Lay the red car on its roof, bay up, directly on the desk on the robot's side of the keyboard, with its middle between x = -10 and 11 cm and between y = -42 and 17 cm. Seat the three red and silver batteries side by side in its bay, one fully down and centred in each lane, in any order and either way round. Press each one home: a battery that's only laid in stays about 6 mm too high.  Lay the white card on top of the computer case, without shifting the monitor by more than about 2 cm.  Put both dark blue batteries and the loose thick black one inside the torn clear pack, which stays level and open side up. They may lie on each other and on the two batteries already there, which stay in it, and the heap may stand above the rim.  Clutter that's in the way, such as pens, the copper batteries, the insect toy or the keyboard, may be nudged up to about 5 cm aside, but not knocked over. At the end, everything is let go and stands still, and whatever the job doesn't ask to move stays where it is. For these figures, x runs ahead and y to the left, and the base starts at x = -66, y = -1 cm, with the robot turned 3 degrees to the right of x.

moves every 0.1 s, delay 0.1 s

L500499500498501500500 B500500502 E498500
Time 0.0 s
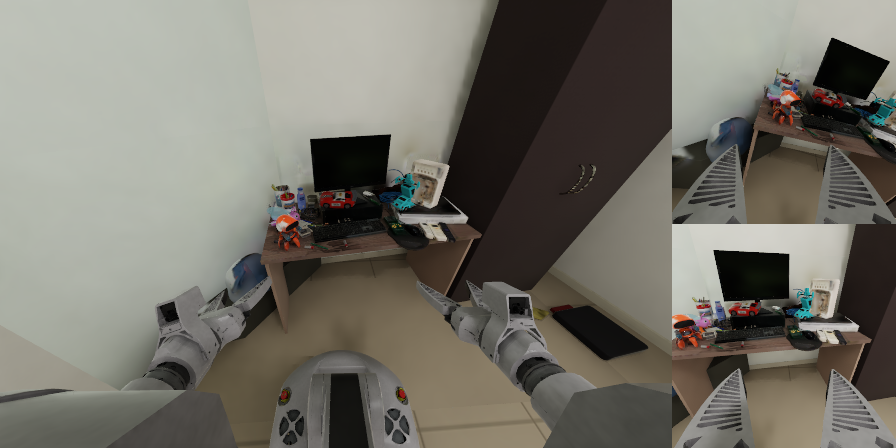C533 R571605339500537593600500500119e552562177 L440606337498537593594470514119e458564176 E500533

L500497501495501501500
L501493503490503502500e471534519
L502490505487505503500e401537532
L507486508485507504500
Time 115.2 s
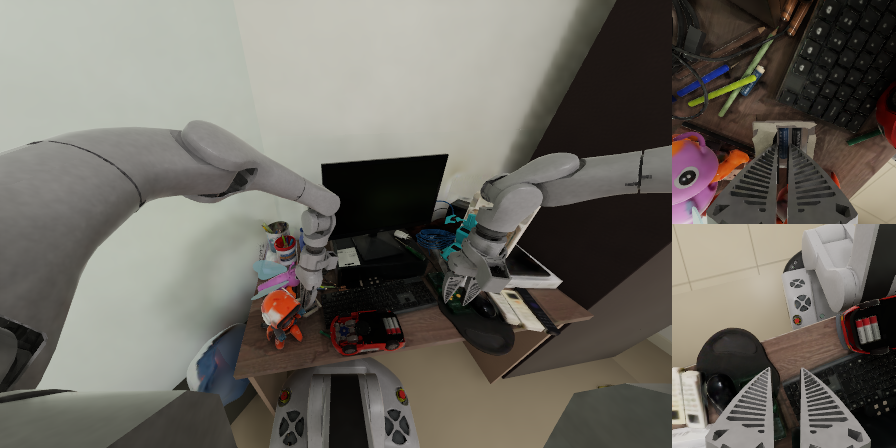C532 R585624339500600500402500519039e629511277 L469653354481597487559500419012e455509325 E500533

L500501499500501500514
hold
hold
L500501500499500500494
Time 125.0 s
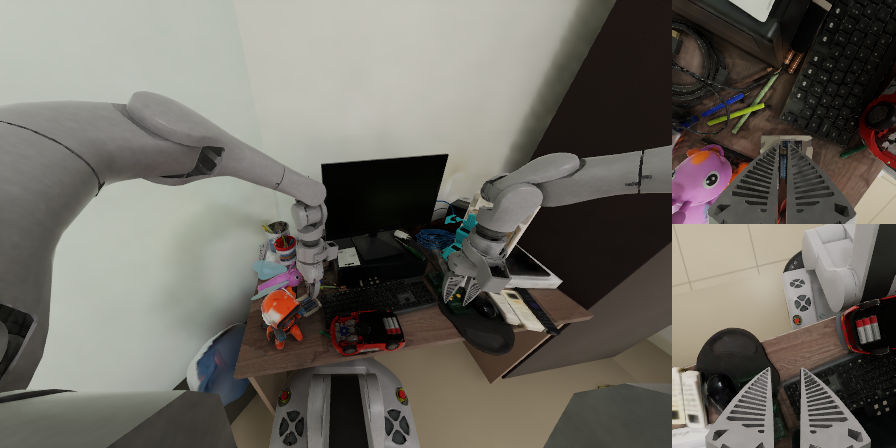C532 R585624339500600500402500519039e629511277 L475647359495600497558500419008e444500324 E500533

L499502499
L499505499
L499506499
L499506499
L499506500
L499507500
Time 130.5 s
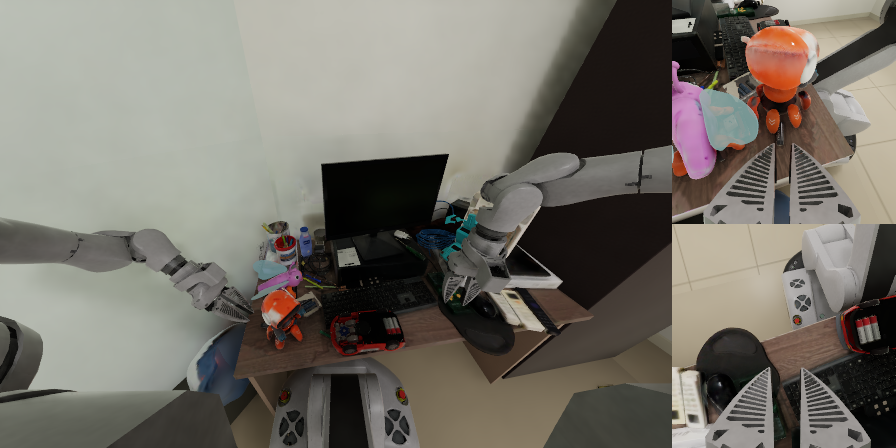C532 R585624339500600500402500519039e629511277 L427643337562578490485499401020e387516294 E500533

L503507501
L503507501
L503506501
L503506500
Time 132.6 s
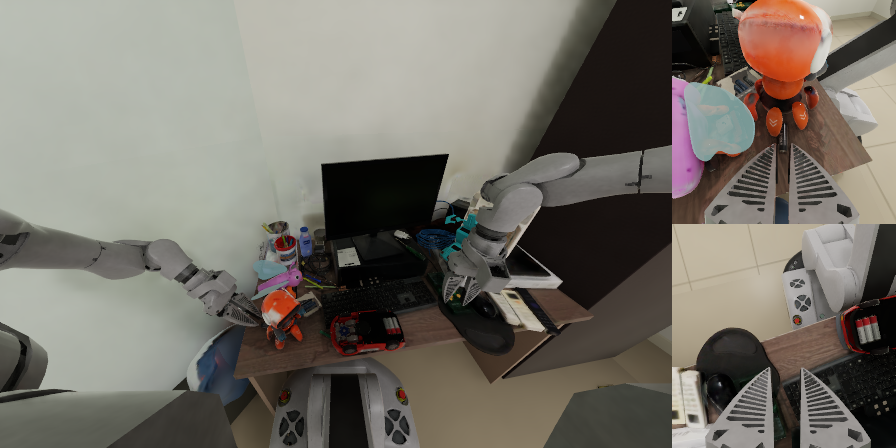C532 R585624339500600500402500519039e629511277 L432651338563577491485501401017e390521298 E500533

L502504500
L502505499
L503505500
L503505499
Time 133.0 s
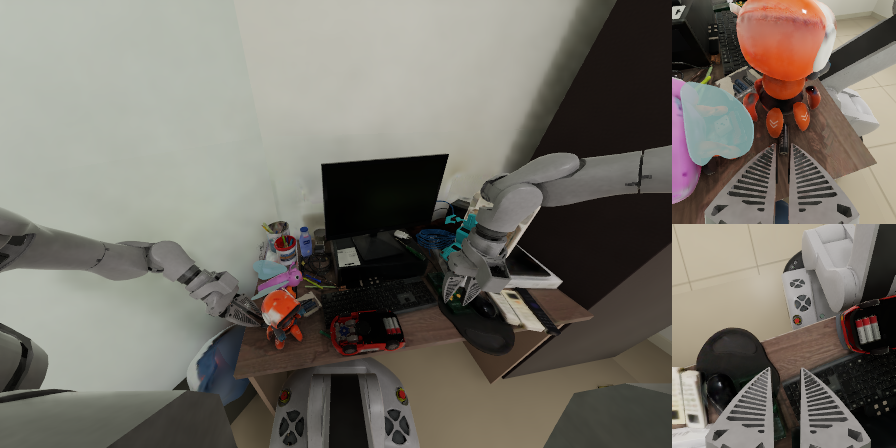C532 R585624339500600500402500519039e629511277 L433652338563577491485501401017e391522299 E500533

L503506498
L503506498
L502506498
L502506498
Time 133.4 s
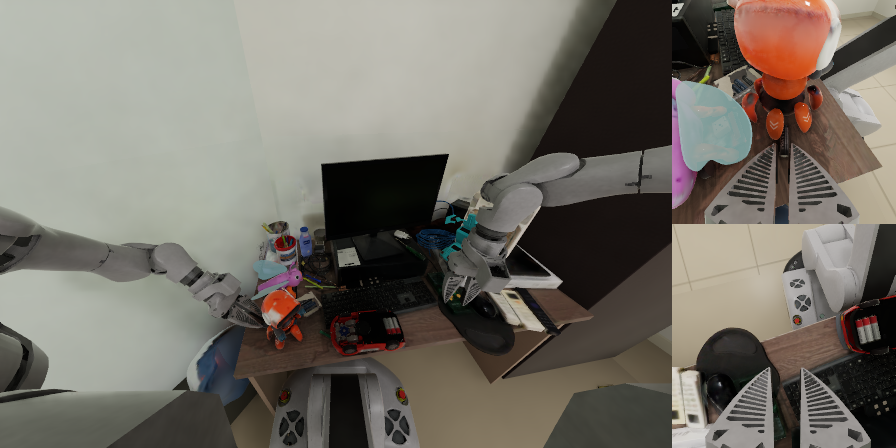C532 R585624339500600500402500519039e629511277 L435654338563577491485501401017e391523300 E500533

L502506498
L502505498
L500503498
L499502498
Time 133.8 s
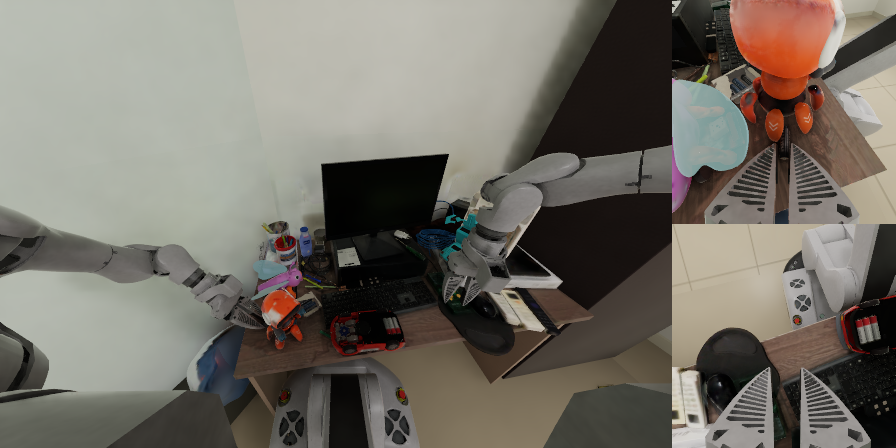C532 R585624339500600500402500519039e629511277 L436655338563577491485501401017e392524300 E500533

L499502499
L499502499
L499502499
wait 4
L500501500500501500483
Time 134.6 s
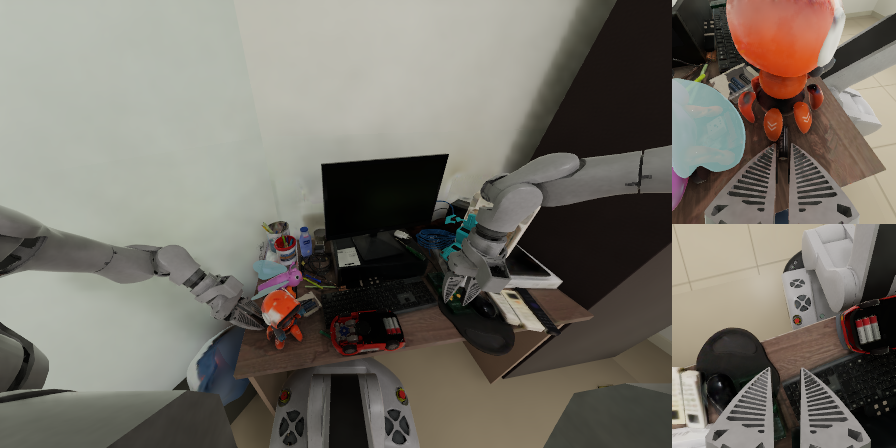C532 R585624339500600500402500519039e629511277 L435655338563577491485500401017e392524300 E500533

L500501500500501500483
L497500498500500500488
L494500498499500500488
L488499497499500500488
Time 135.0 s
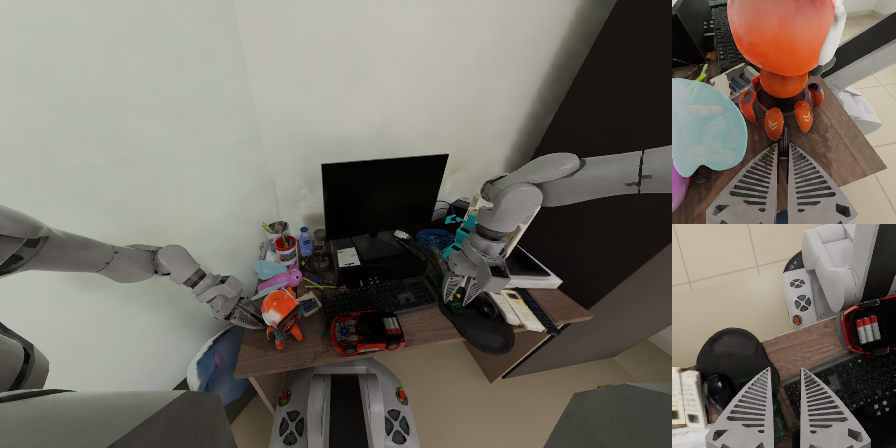C532 R585624339500600500402500519039e629511277 L434656338563577490484500401012e392524300 E500533

L484498496
L482485493501504501490
L482472492501507502490
L486456493502512502490
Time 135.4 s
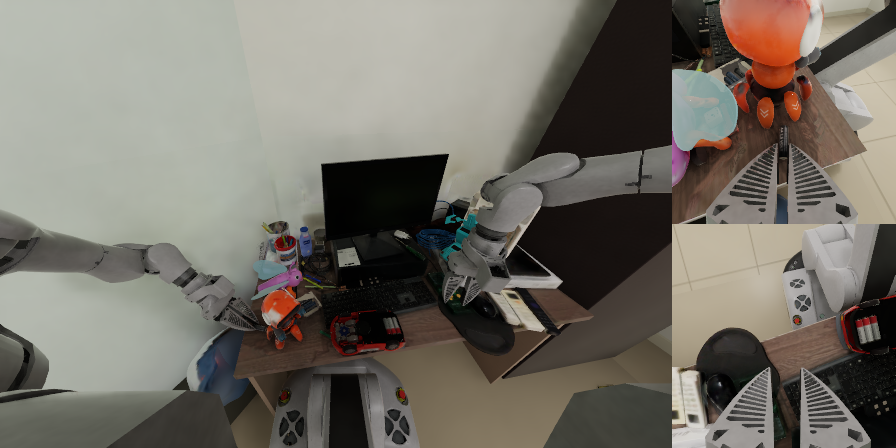C532 R585624339500600500402500519039e629511277 L427651334560579487479499402012e390521298 E500533

L489447493502515503490
L497445498504516504490
L503448503505516505490
L510451506506517505490
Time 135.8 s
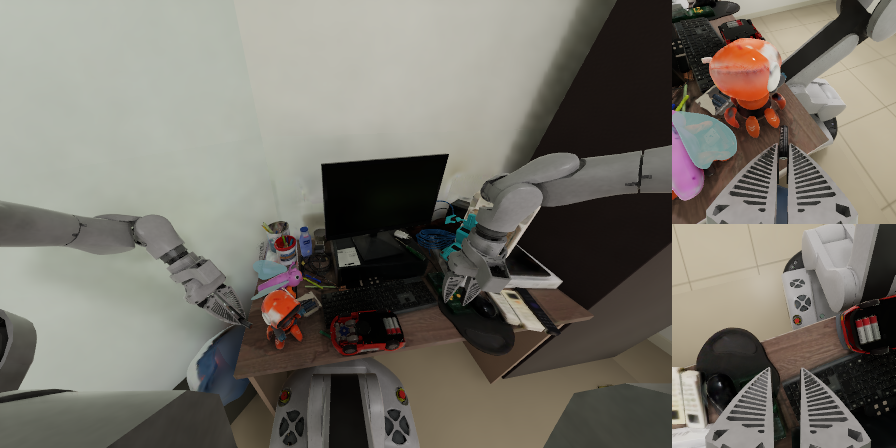C532 R585624339500600500402500519039e629511277 L425632331551583476458500409012e388507293 E500533

L513454507506518506490
L514456506505518507490
L515456506505518507490
L516460508506518506490
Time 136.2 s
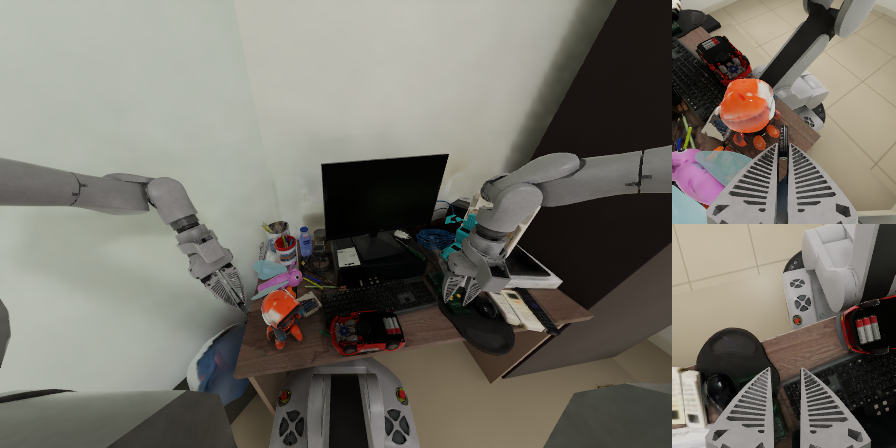C532 R585624339500600500402500519039e629511277 L430615332536588471437500422012e390494292 E500533

L517465509506519505490
L519474509506519505490e528468515
L521480510506520505490e534468518
L523484513506520504490
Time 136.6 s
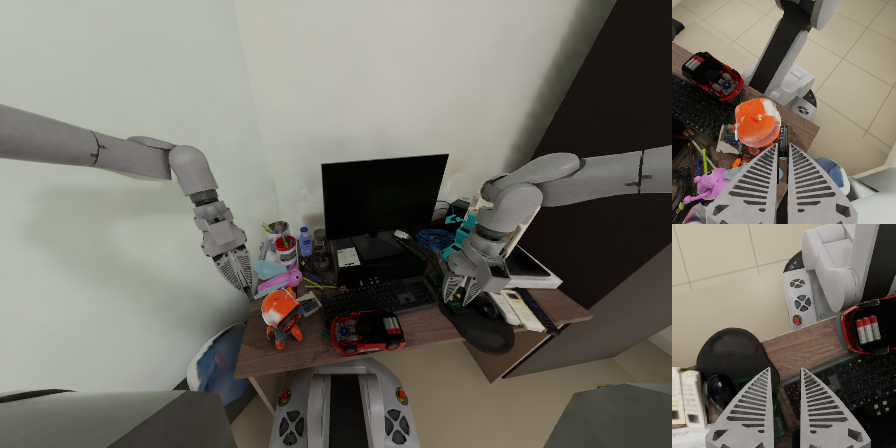C532 R585624339500600500402500519039e629511277 L437604337523593471419501441012e399484295 E500533

L525490514506520503490
L525496513505520503490e537486520
L526497513505520503490e540486520
L524497514505520503490
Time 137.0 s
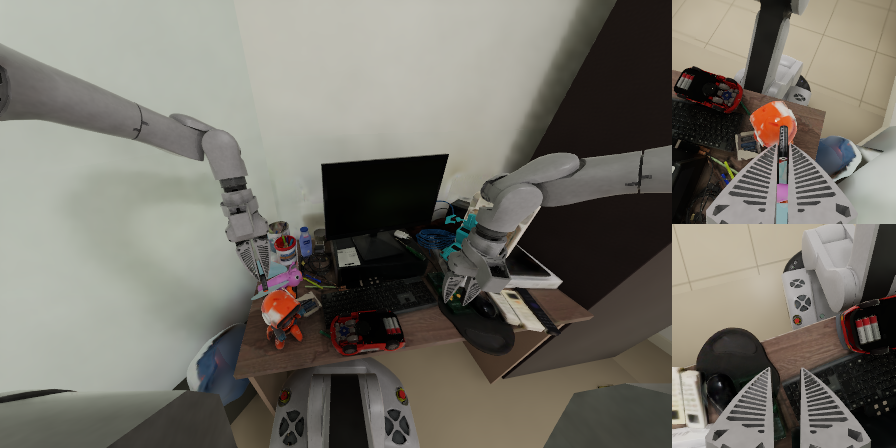C532 R585624339500600500402500519039e629511277 L447601343511596475406502465012e411478302 E500533

L525496514505520502490
L524501512504519502490e534496514
L524504510503519502490e535499515
L522509509502520502490
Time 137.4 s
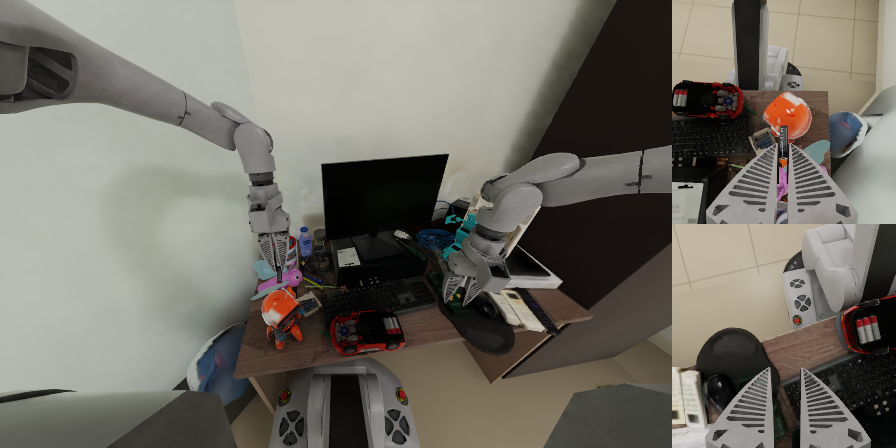C532 R585624339500600500402500519039e629511277 L457600350503598480400501491012e424477309 E500533

L523513508502521501490
L522519506500520500490
L521521505499520500490
L520523505499520500490
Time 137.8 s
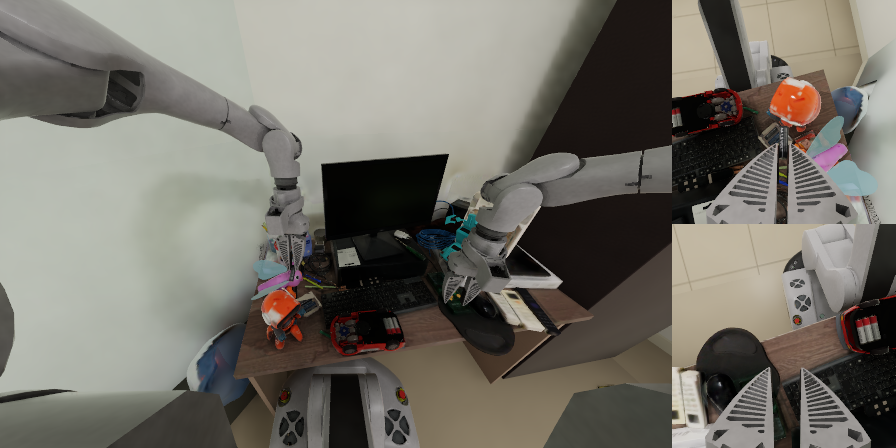C532 R585624339500600500402500519039e629511277 L466606355497599483402500519012e433482315 E500533

L521524504499520500490
L518526501498520501490
L516528499498520501490
L511532497497520501490
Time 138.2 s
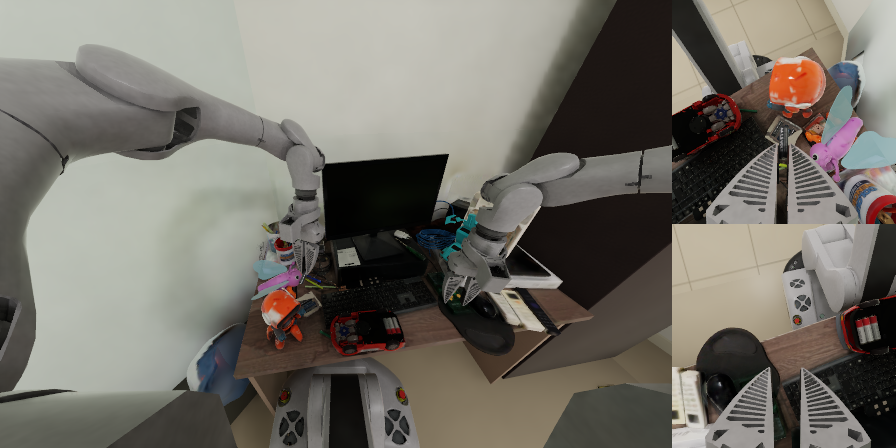C532 R585624339500600500402500519039e629511277 L473615358491599486411499546012e443492321 E500533

L507535494496519502490
L503537491495519503490
L502534494497520503490e542507498
L502524495497516503490e529507498
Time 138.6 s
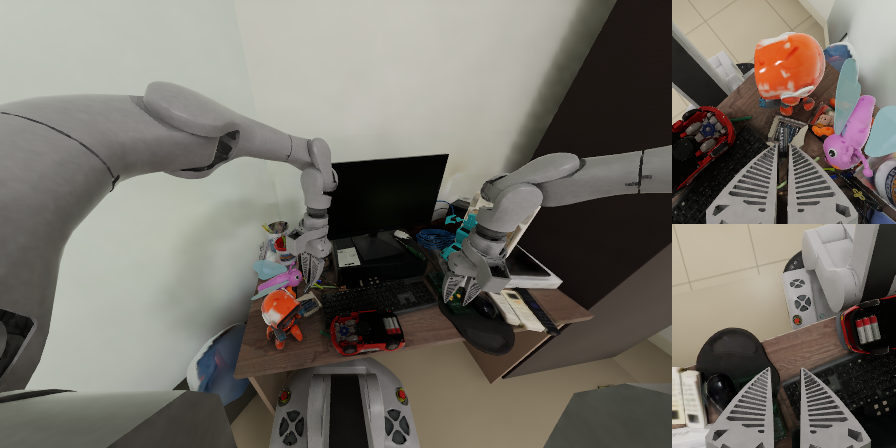C532 R585624339500600500402500519039e629511277 L474628357485598484425499566012e453498323 E500533

L503521494497512502490
L500520494498510502490
L499519492497509502490e514508499
L500515493497507501490e517503497
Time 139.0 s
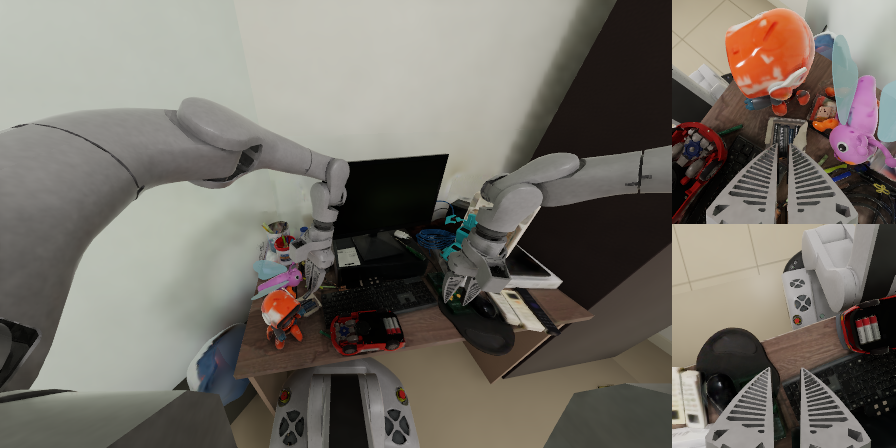C532 R585624339500600500402500519039e629511277 L475636355480597484436500577012e460502323 E500533

L502510498499506501490
L501505500500503501490
L499505498500503501490
L498506499500503501490e514496495
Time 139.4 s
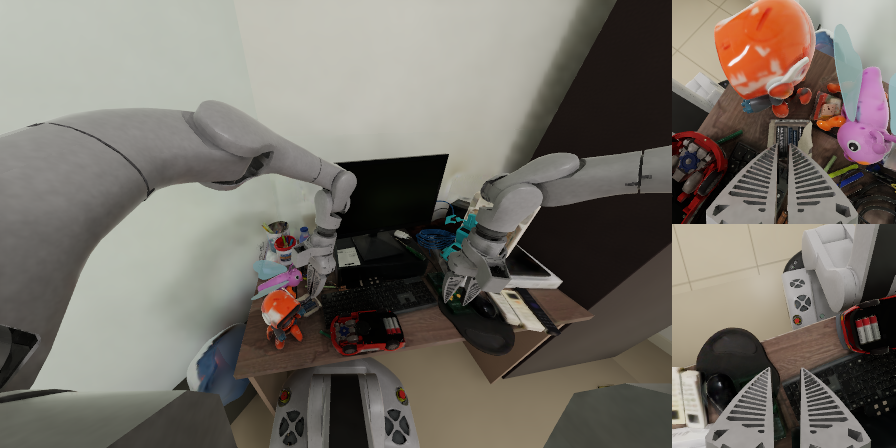C532 R585624339500600500402500519039e629511277 L475639355479597485440500580012e464503322 E500533

L498507498499503501490e518496494
L504503501500504500490
L501504501500503500490
L499505500500503501490
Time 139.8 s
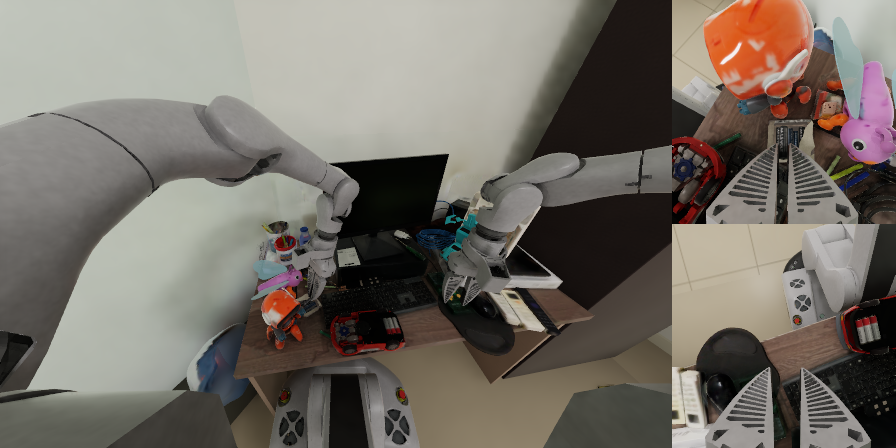C532 R585624339500600500402500519039e629511277 L475641355478596485444500583012e469503321 E500533

L498504499e513499495
L499503498e512498495
L503499501
hold
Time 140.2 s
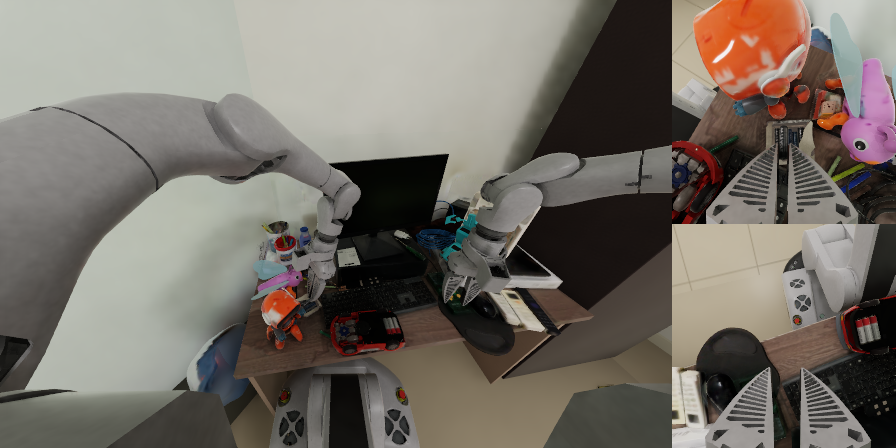C532 R585624339500600500402500519039e629511277 L475643355477596485446500584012e471503320 E500533

hold
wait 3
L499503500499499500490
L499506500499499501490
L498509501499498502490
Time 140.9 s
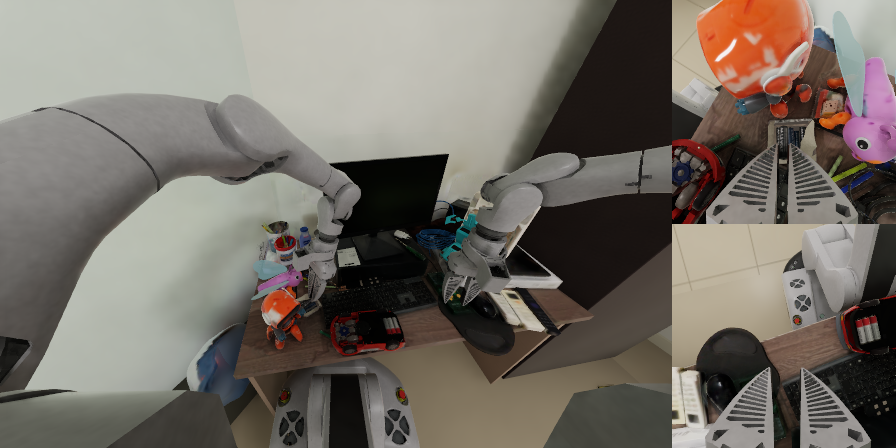C532 R585624339500600500402500519039e629511277 L475643355477596484445500583012e472504320 E500533

L498509500499498502490
L498508500499499502490
L498507500499499502490e514513496
L498506500e513512495
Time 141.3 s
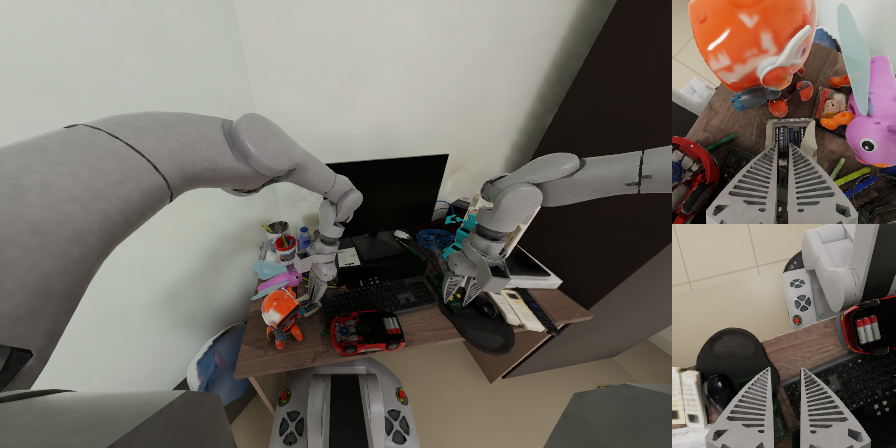C532 R585624339500600500402500519039e629511277 L474646355475595482442500582012e476509319 E500533

L503506501500500501490
L502506501499499501490
L499506500
L498504500
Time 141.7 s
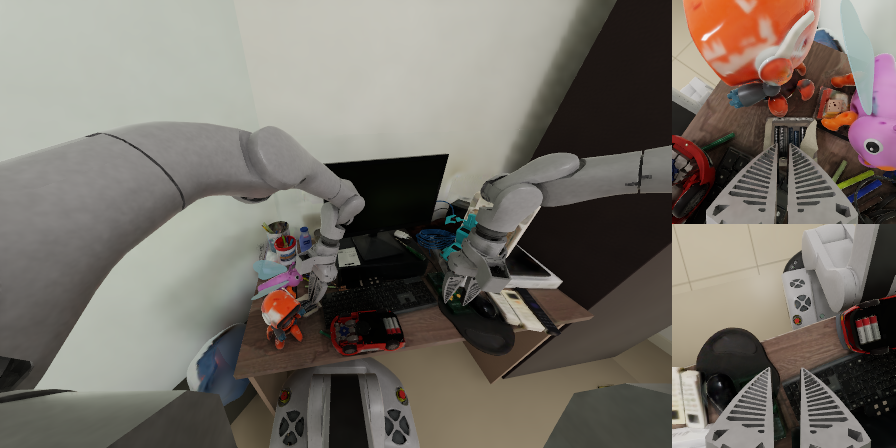C532 R585624339500600500402500519039e629511277 L475649355474595481442501581012e479513318 E500533

L498501500
L498500500500500501514
L498500500500500501505
L498500500
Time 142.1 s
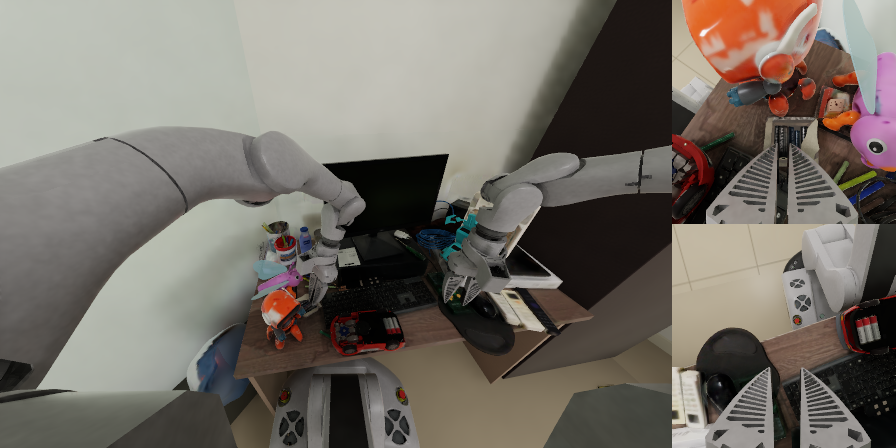C532 R585624339500600500402500519039e629511277 L475649355474595481442501581018e480514318 E500533

hold
hold
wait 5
L502492502
L504485503
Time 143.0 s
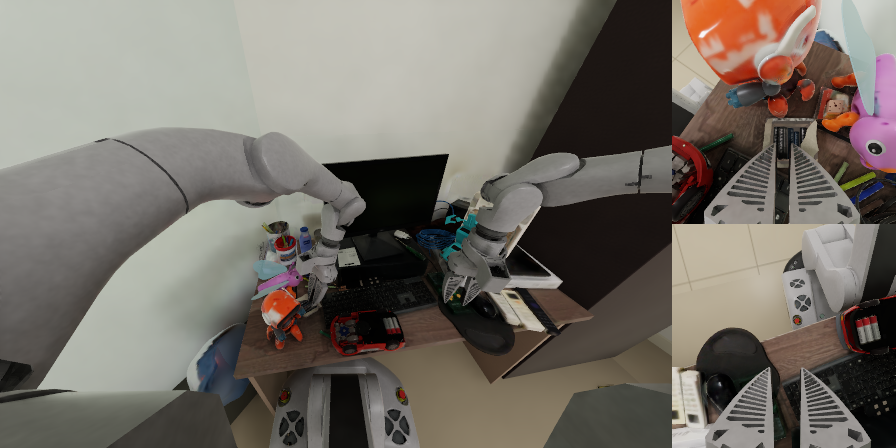C532 R585624339500600500402500519039e629511277 L475648355474594480442501581018e479512318 E500533

L507472501502498498500
L510462498504497496500
L508455493505495494522
L508454491507494491522
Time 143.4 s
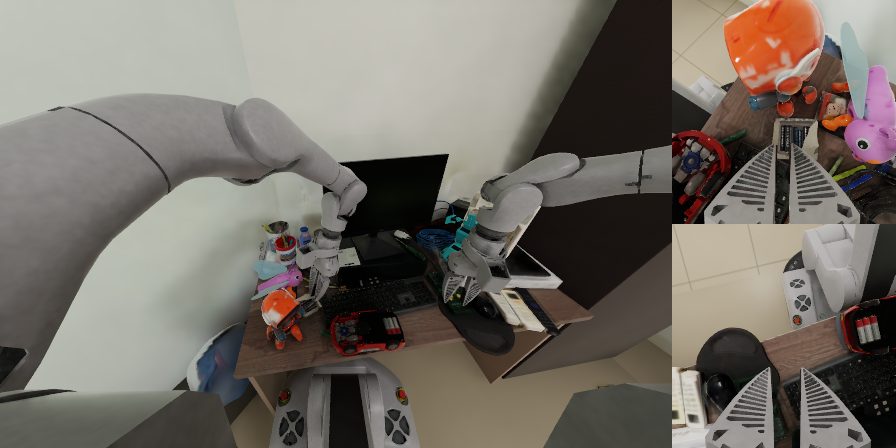C532 R585624339500600500402500519039e629511277 L478636352478596483438500579026e474500317 E500533

L507464494506495492514
L506473498505496495500
L505486500503498497500e497481492
L503494501e501491495
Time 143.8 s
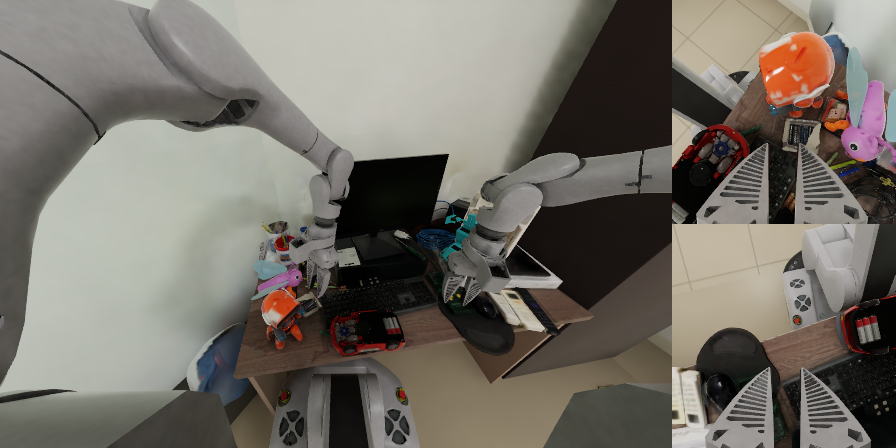C532 R585624339500600500402500519039e629511277 L480626350486598487434500575038e466484315 E500533

L503498502
L503500500
L503500500
L503500500
L502500500
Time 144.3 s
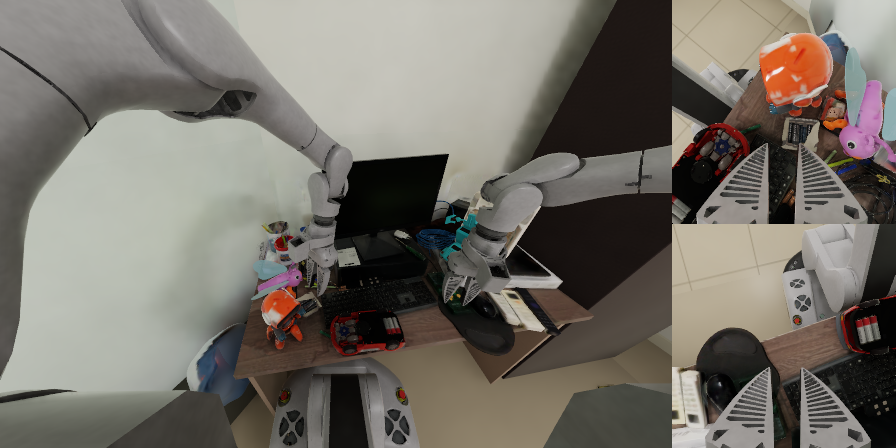C532 R585624339500600500402500519039e629511277 L480625350487598488434500575038e466483314 E500533

hold
hold
hold
L501504502500500499468
L502508504501501499468
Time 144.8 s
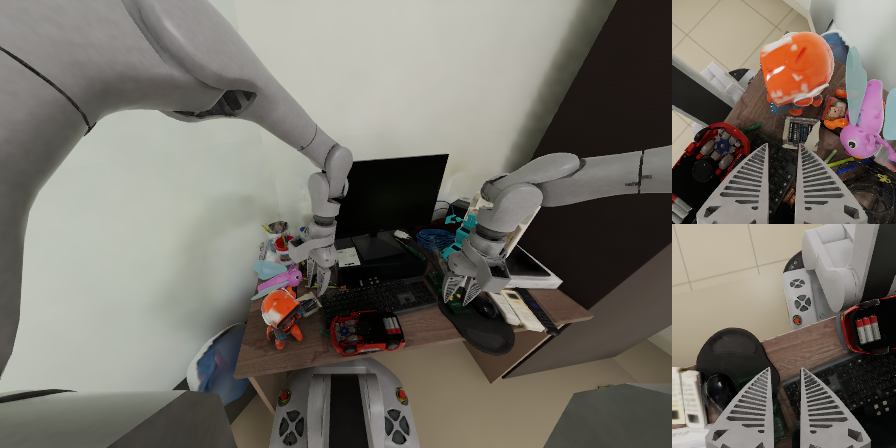C532 R585624339500600500402500519039e629511277 L480626350487598488434501575022e466483314 E500533

L502517510502503498484
L502525514503504497506
L503531514503504496506
L502533515503504495506
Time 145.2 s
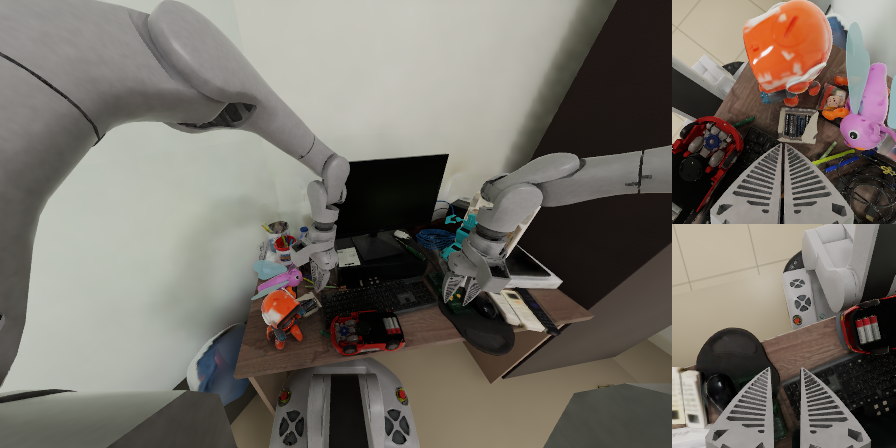C532 R585624339500600500402500519039e629511277 L482634356491599493438500578000e464487317 E500533

L501532513502503496506
L501530510502503497505
L500526506501502498505
L498523501500501499505
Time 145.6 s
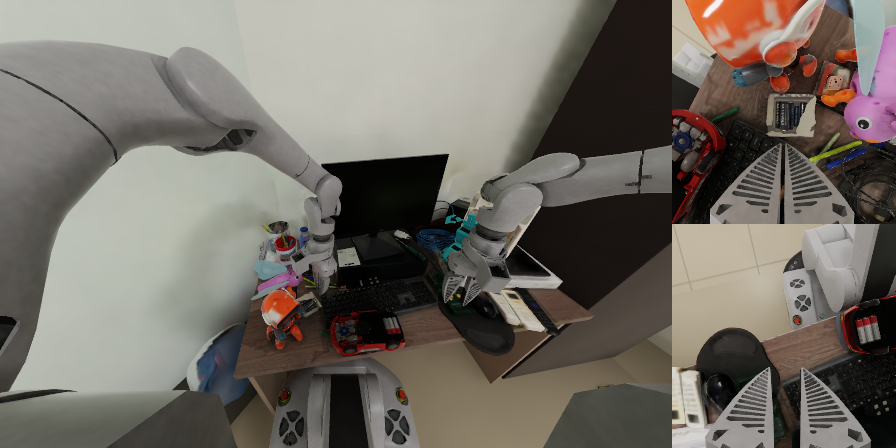C532 R585624339500600500402500519039e629511277 L482645360495600496441500581002e462494320 E500533

L495516498
L493510496
L491505496
L491502496
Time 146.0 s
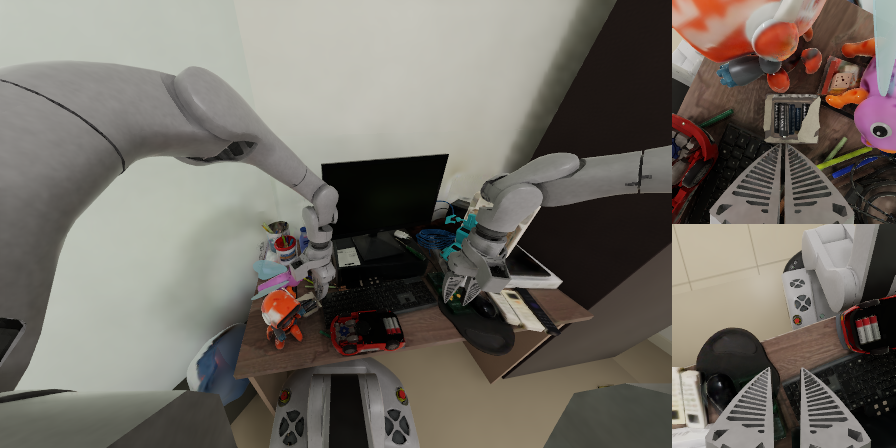C532 R585624339500600500402500519039e629511277 L481649359496600496441501581002e461496321 E500533

L492500498
L494500499
L497495501
L499489503
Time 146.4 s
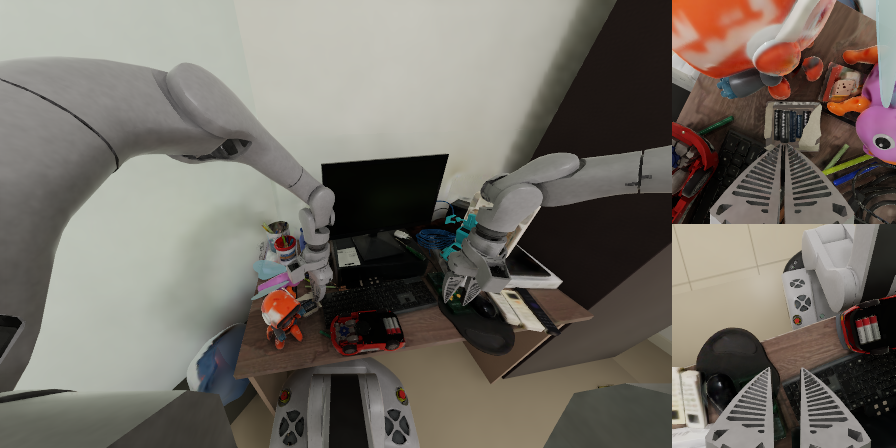C532 R585624339500600500402500519039e629511277 L479649358496600496441501581002e460495321 E500533

L501478501500499501500
L503469496499498502500
L502459488497496505538
L500452482495494507538e510477488
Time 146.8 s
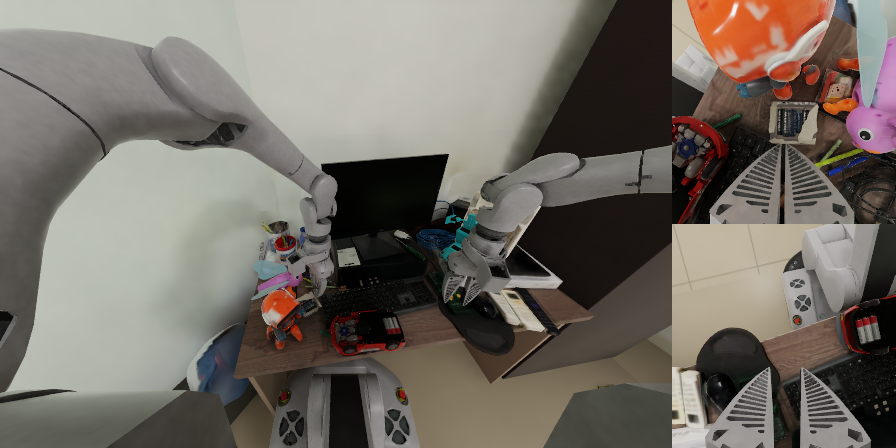C532 R585624339500600500402500519039e629511277 L481638355494600493438501579018e461489318 E500533

L499459485496495507521e510482489
L497469489497496506500
L498484494499499503500
L499494500
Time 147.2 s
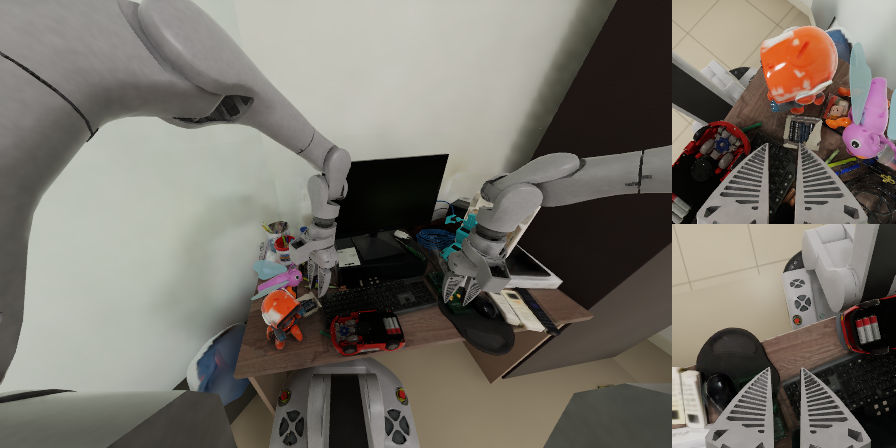C532 R585624339500600500402500519039e629511277 L481625350487598488434500575038e464484315 E500533

hold
hold
hold
hold
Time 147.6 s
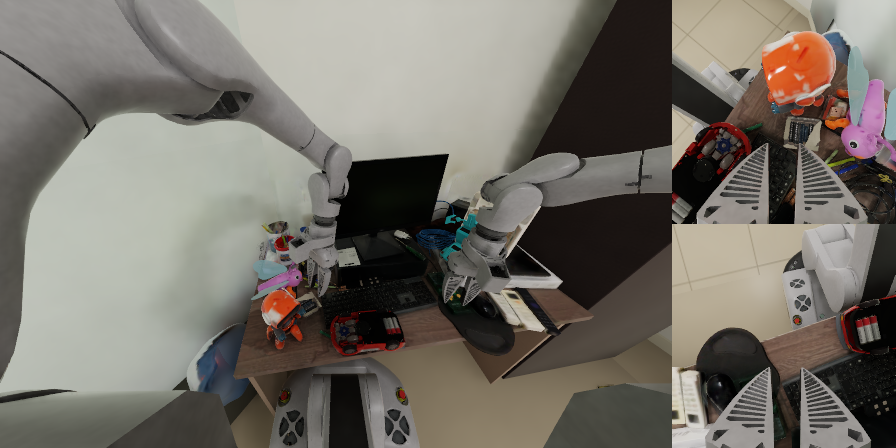C532 R585624339500600500402500519039e629511277 L481625350487598488434500575038e465483315 E500533

hold
hold
hold
hold
